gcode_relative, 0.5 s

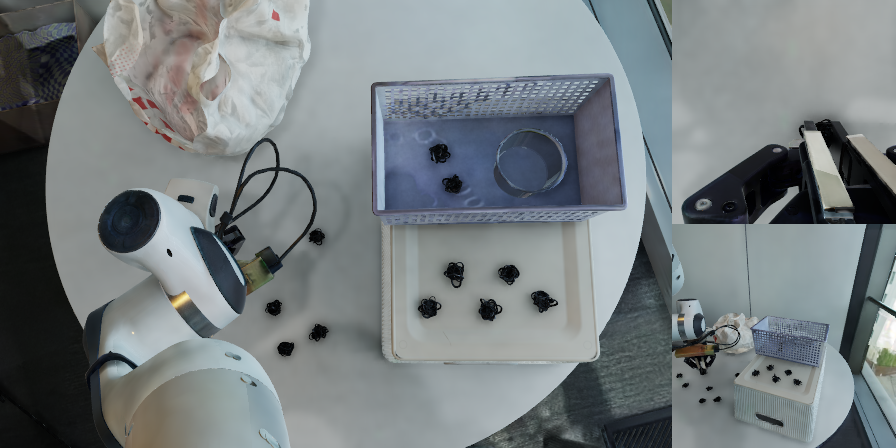R 570 241 17, 0 0 -100, -54 84 0, 16. Camera 447 -10 933, 19 6 -98, -2 -100 -7

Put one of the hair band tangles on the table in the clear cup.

G91 G1 X5.5 Y-23.0 Z67.0 A0.0 B0.0 C0.0 S0.0
